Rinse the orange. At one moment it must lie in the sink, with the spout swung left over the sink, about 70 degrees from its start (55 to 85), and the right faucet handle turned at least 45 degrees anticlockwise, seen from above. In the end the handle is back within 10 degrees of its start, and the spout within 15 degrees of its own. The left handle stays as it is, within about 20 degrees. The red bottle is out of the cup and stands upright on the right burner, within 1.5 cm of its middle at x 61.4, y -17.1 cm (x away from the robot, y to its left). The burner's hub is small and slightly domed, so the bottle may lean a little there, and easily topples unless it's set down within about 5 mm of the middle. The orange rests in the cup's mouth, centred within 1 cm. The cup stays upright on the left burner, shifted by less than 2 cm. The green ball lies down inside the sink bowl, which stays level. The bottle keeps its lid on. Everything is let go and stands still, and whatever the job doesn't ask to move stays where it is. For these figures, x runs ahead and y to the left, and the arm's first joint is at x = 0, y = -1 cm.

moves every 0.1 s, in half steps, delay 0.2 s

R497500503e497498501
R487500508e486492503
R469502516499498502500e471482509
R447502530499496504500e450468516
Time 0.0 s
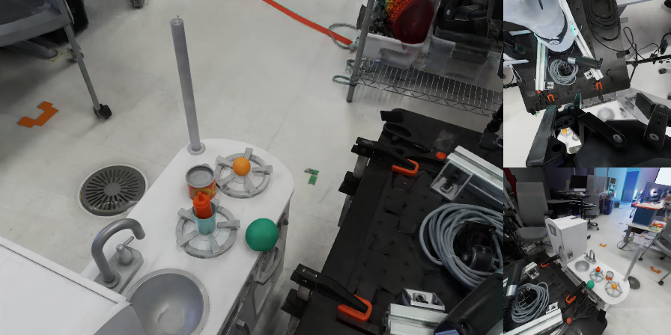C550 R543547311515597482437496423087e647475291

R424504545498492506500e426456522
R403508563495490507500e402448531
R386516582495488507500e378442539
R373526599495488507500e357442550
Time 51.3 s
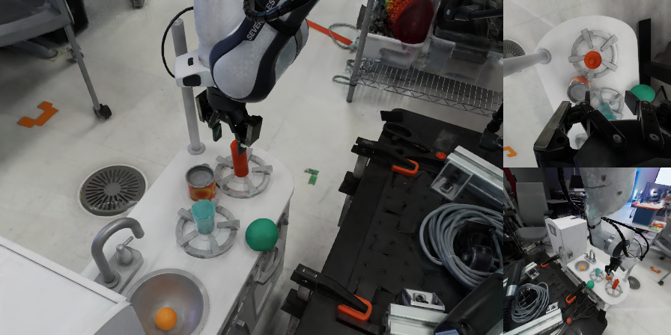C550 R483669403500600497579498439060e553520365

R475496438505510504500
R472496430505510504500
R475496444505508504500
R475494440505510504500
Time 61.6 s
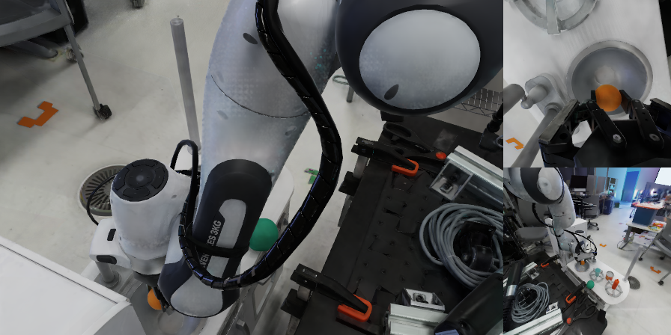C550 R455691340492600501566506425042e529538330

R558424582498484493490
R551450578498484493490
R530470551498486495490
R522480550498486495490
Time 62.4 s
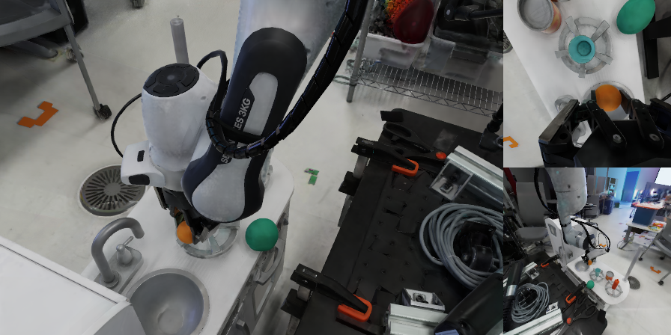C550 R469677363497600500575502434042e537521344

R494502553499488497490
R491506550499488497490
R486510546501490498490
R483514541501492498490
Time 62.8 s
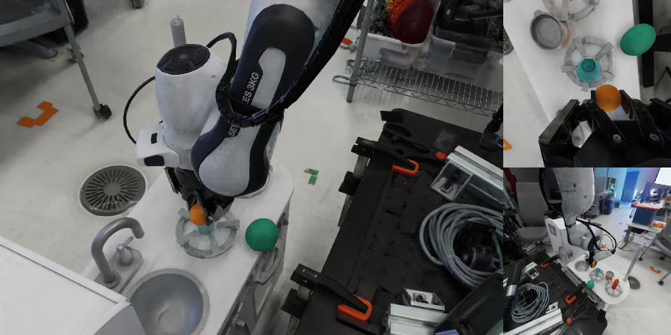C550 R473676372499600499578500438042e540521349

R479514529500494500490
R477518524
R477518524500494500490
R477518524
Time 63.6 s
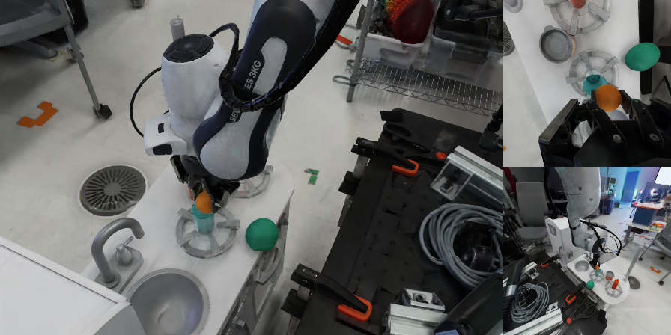C550 R475678378500600500581500441042e541523352

R476512515
R475510510
R473510510
R473508510
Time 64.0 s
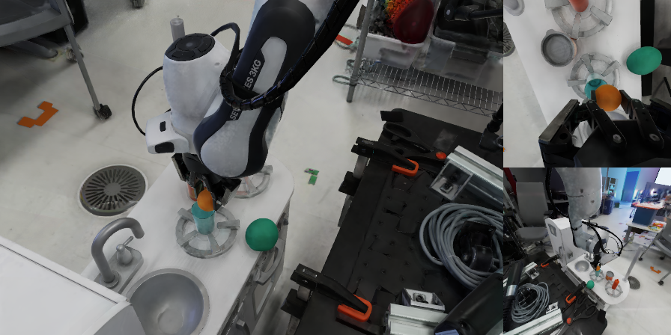C550 R475678380500600500581499442042e541524353

R475508510
R481506510
R488502509
R494500504
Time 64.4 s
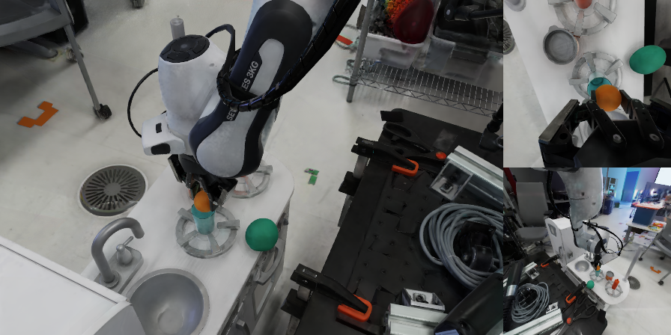C550 R473680380500600499582499443042e541526354

hold
R499496497
R501496496
R503496497
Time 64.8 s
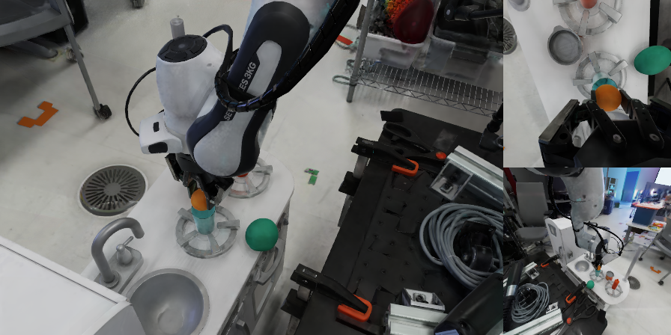C550 R472680381500600499582500443042e541527354

R503496499
R503498499
R503498499
R503498499
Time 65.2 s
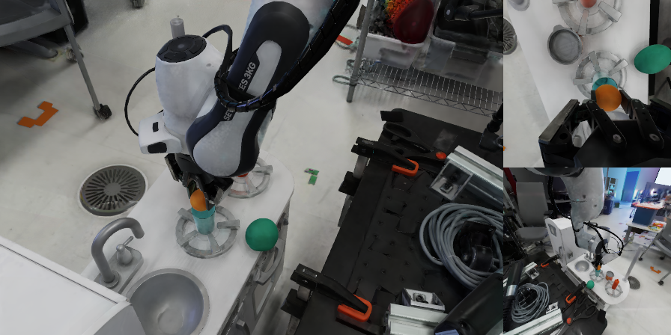C550 R471680381500600499582500442042e541527354

R503496499
R503496499
R502506501
R502512501
R501518503
R501520503
R499524504
R498526506
R495526509
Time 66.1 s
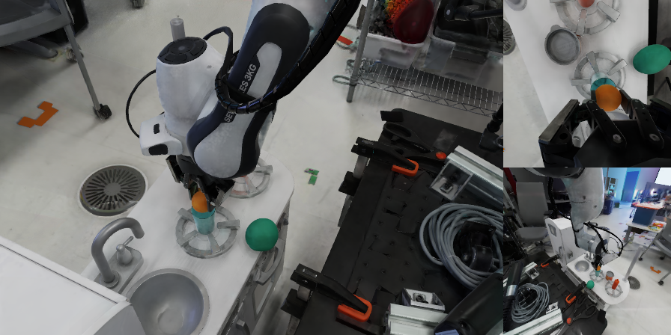C550 R472681380501600499582499442042e541528355

R492524510
R492522510
R492518510
R492514510
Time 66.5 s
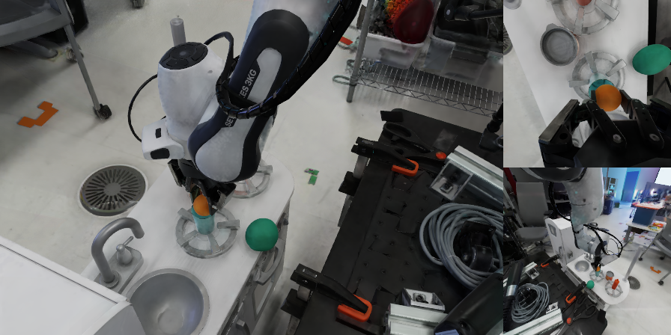C550 R473683380501600498581498442042e541529355

R492512512504498501514
R492512512504498501514
R493510508502498501514
R494510504502498501508
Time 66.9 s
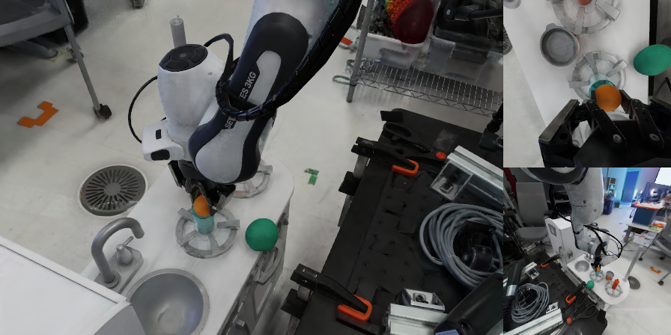C550 R473684381501600499582499442048e541530355

R496506501
R496502501
hold
hold
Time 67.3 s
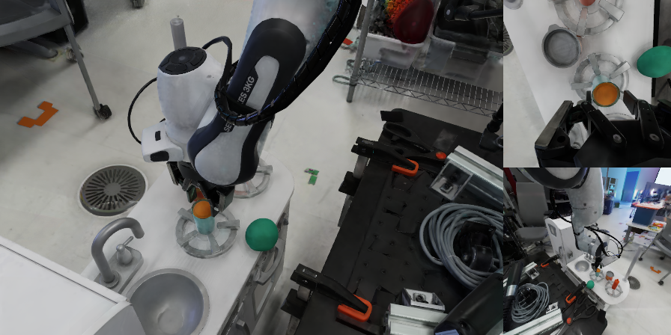C550 R472685381501600500582499443056e541532355

hold
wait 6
R503470499496500499506
R503444499496500494506
R530426494493512489514
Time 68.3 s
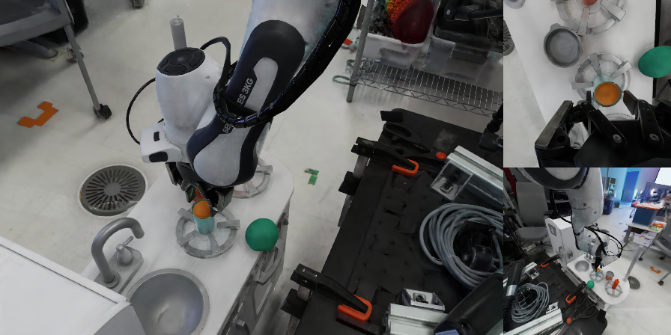C550 R471685381501600500582499443058e540531354

R559416485489524483509
R587438476490536481514
R604462471490544481506
R596480471493538485506
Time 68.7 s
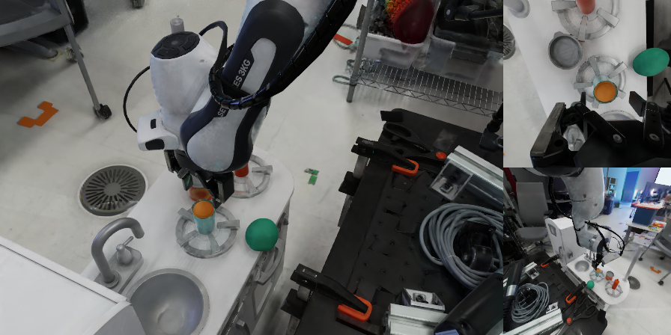C550 R474677383505600499578495438073e542526354

R589492472492536487506
R575492476496532488506
R563490478497530490506
R553488483496526492500
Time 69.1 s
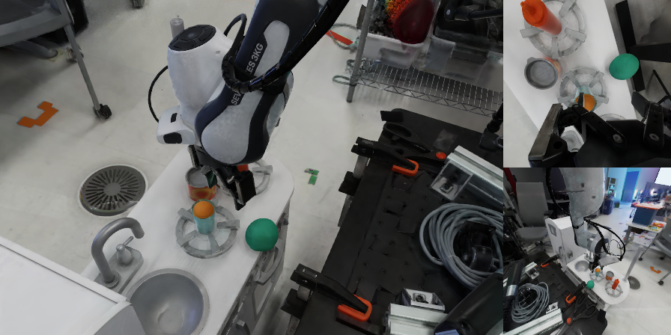C550 R487678380512599495565488425085e543520354

R540486484498522495500
R533484486499520496500
R530484487499518497500
R528486487499516497500
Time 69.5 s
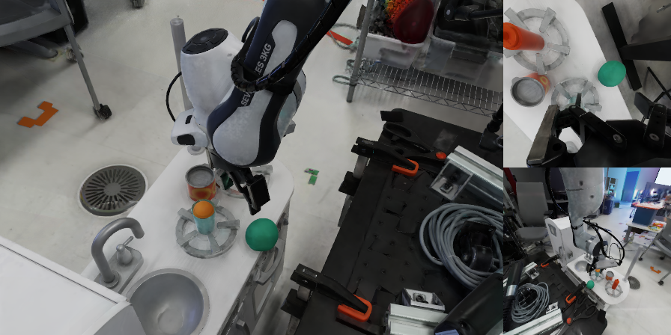C550 R492678379514599493559486421085e544519354

R527486489499516497500
R526488488499516497500
R523488489499516497500
R516486491500512500500
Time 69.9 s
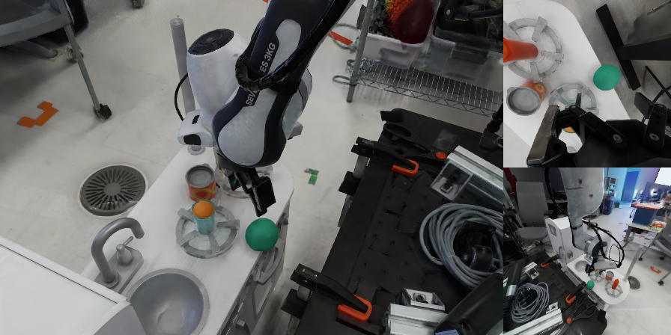C550 R496679378515599492555485418085e544518354

R512486491500510500500
R508484490500508500500
R507484492500508500500
R505484491500508500500
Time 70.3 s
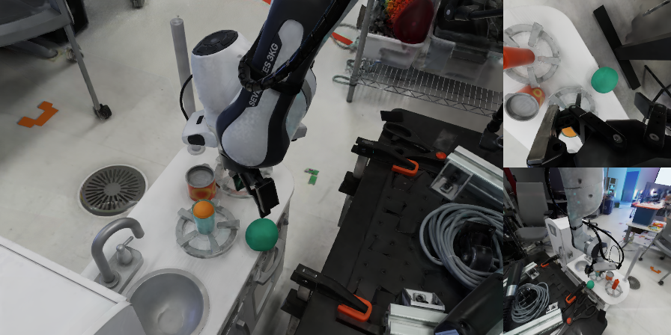C550 R497679378516598492553485417085e544518354

R505486491500508500500
R505486493500506500500
R504490495
R501494496
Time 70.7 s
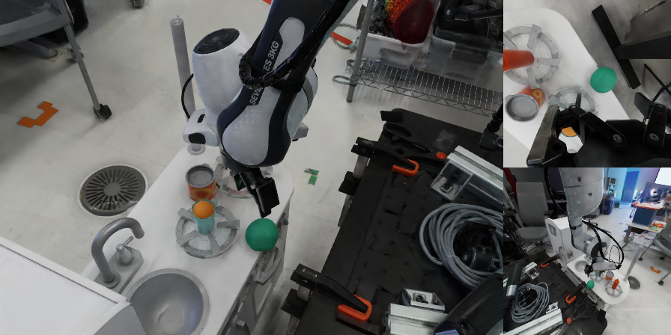C550 R497678378515598492551485416085e545517354

hold
hold
R498504499
R498504499
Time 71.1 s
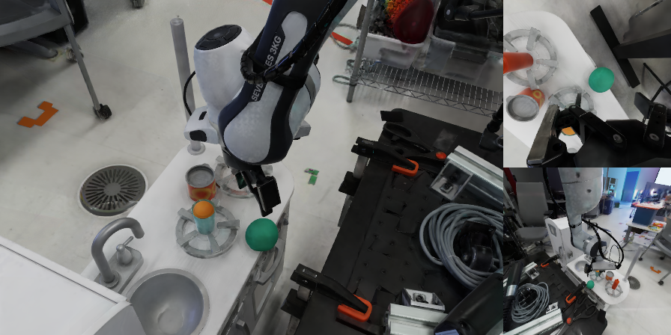C550 R498676377515598491550485415085e545516354

R498504499
R498504499
R498504499
R498504499
R497504501
R499504502
R504524499
R507546498
R512574496
R514590497
R508580503
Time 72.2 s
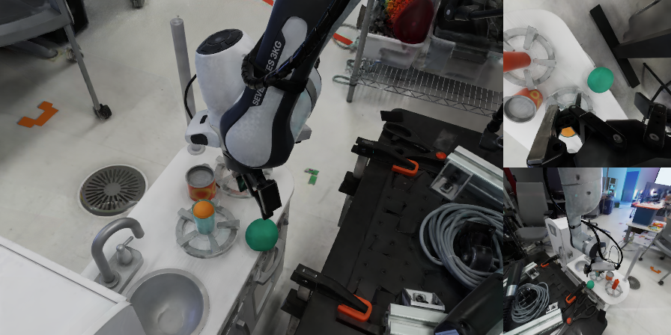C550 R499680376515598491551484415085e544518354

R502574505
R497564508
R495556509
R495550507
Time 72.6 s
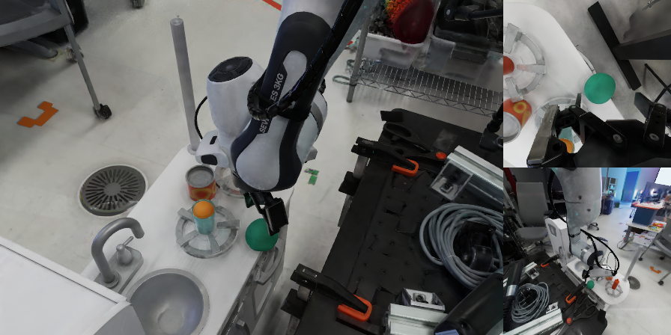C550 R502690375515598490550484415085e542526355

R495538509
R495534509
R495530509
R497530508
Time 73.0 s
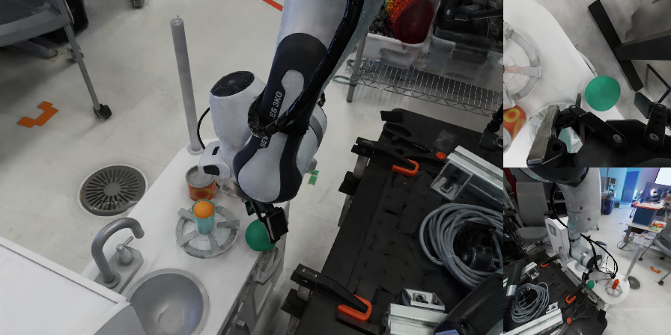C550 R502696374515598490550484415085e541531356

R497530508
R497530508
R497526508
R495522507
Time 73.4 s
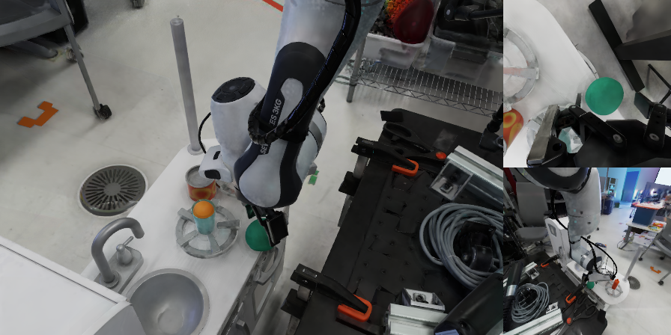C550 R502698374515598491550484415085e541533356

R495518507
R495514507
R495512507502498501460
R497510508502498501460
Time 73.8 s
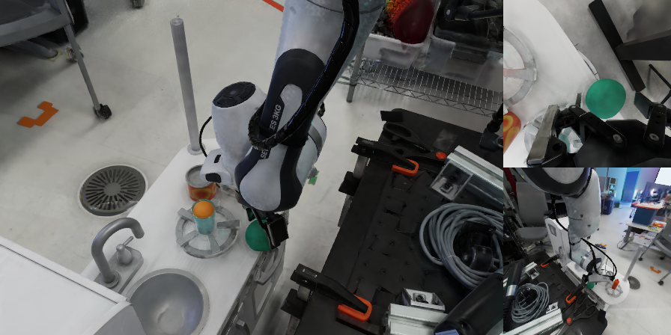C550 R502700374515598491550484415085e541535356

R497510508500498500460
R497510508501498498460
R498508506501498498460
R501506503501498498460
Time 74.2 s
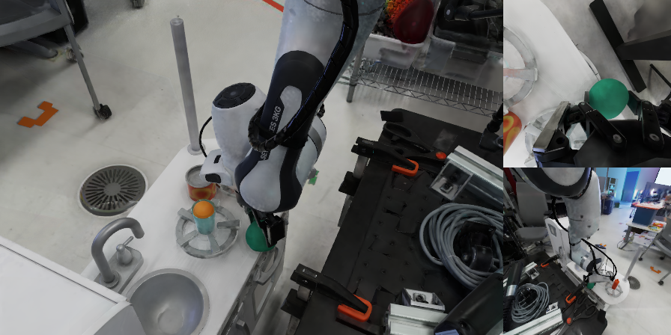C550 R502701375515599491550485415054e541535356

R502502501501498498460
R502502501501498498460
hold
hold
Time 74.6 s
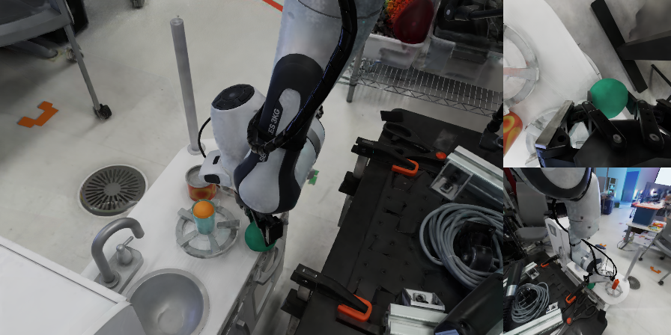C550 R502701375515599492551485415054e541536356

hold
hold
hold
hold
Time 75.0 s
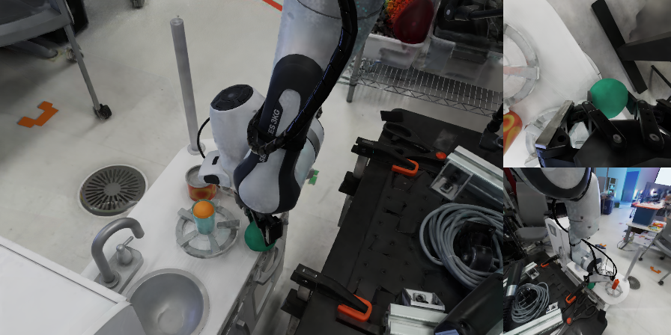C550 R502701375515598492551485415054e540536356

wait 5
R499472502499500502490
R497444503501498504490
R490398503501494509490
R485356501502492513490
R462340476502490518490
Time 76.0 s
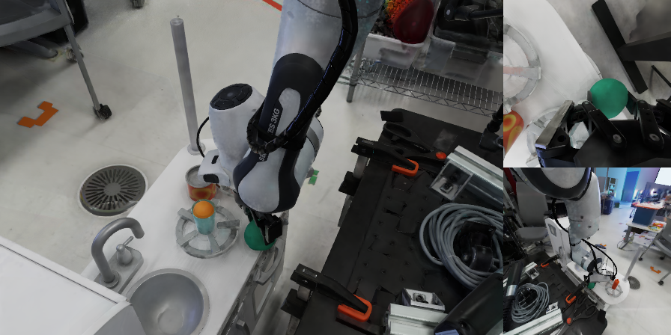C550 R501699376515599493552486415054e541533355

R444340448501488520490
R439378423500488517490
R439418410501488515490
R439450408502490513490
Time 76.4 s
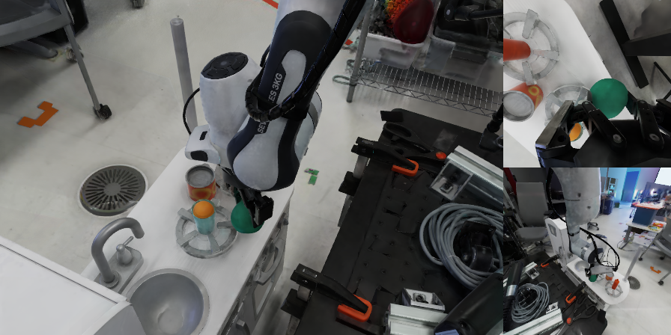C550 R492682374508600495556491418054e542522352

R459468430500494511490
R457474438500496511490
R450474439502496511490
R438476435502496513490
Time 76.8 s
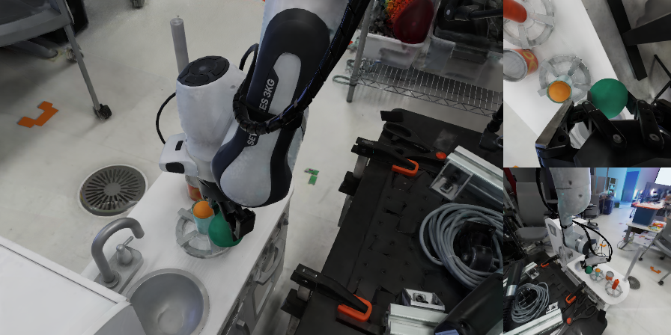C550 R484679363505600496560494420054e539518346

R447476447502496511490
R441478445502496511490
R436482443502496513490
R427484438502496513490
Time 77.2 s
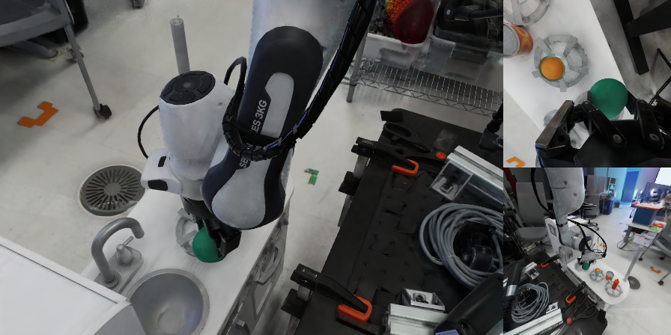C550 R477678354502600498562497422054e536518341

R441488451502496511490
R437498450502496511490
R435508449502496513490
R433514450502496513490
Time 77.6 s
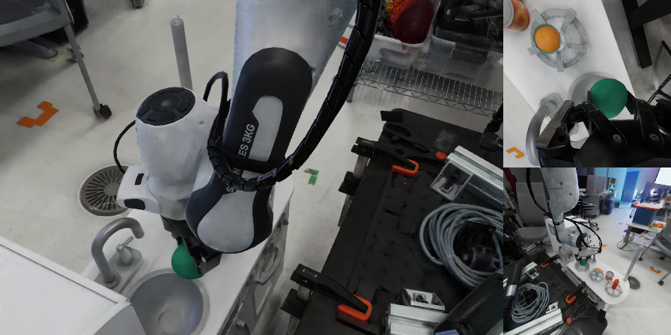C550 R469677345499600499564500423054e534520335

R439536457502496511490
R446558466501498509490
R458550481501500509490
R467562492501500509490
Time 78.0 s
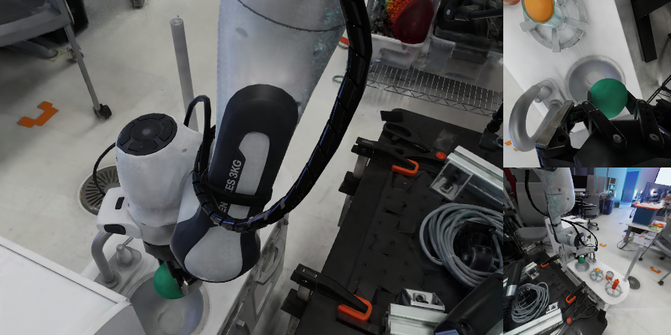C550 R462682338496600500566502425054e531526331

R472570501499500508490
R475556504499500508490
R473562503499500508490
R473566503499500508490
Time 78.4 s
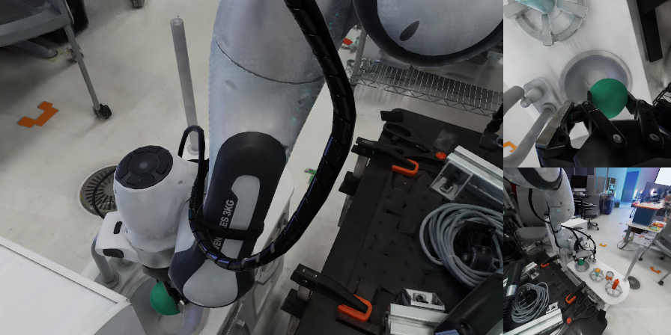C550 R460693337496600500566503425054e528536329

R471554503499500508490
R472552501499500508490
R472544501499500508490
R472538501499500508490
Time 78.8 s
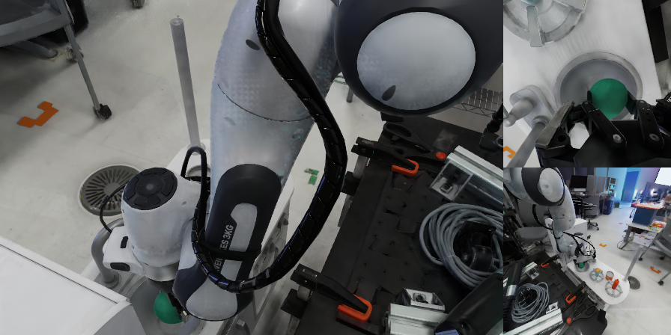C550 R460703338496600500565503424054e528546329

R474532501499498508490
R474524501500498506490
R477516500500498506490
R477510500500498506490
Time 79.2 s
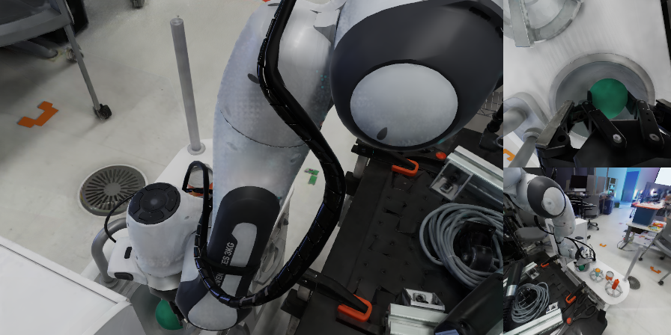C550 R459711338495600500565504424054e528554329

R479508499
R481506500
R483506500
R483502500
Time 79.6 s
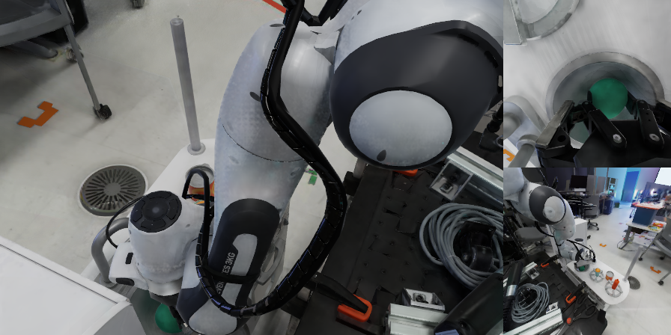C550 R459714338494600501565504424053e529558329

R485498501499498504523
R485494501499498504523
R487492500497498503523
R490490499497498503516
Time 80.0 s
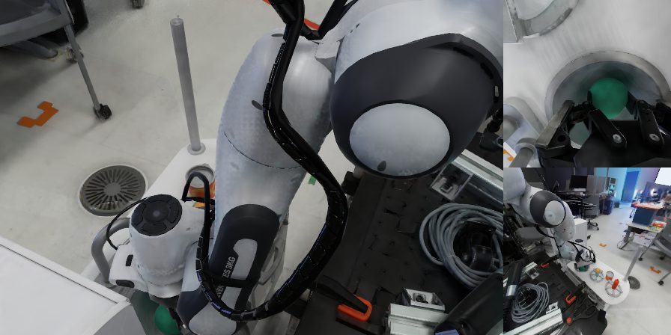C550 R458715338494600501565505424060e529560329

R489488500497498503507
R487486500
R490488499
R492490497
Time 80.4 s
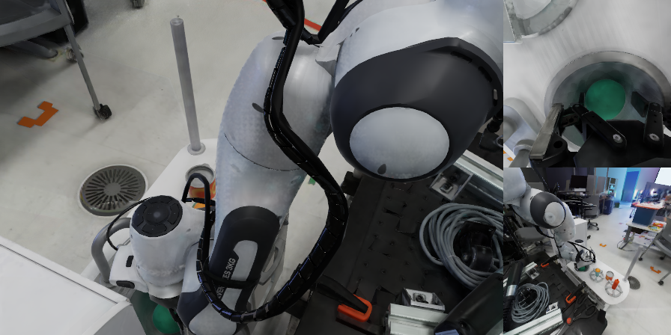C550 R457716338493600501566505425077e529560328

R497492497
R499492496
R501492498
R503494499
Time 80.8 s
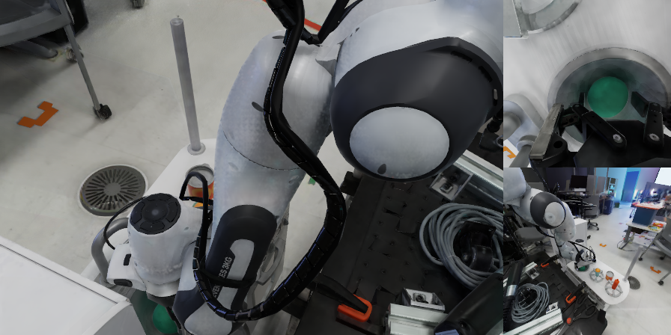C550 R456715338492600500566505425077e529560329

R503494499
R504496499
R505498498
R505498498
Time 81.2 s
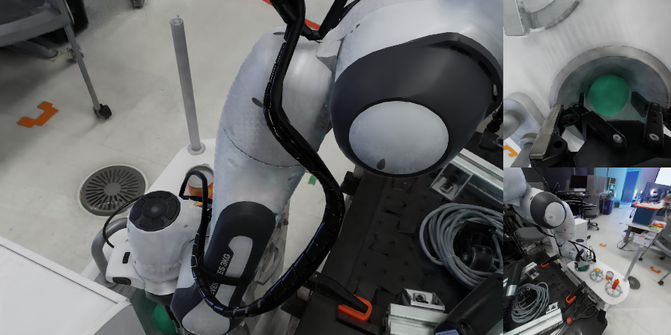C550 R456715338492600499566505425077e529560329

R504498499
R503500499
hold
hold
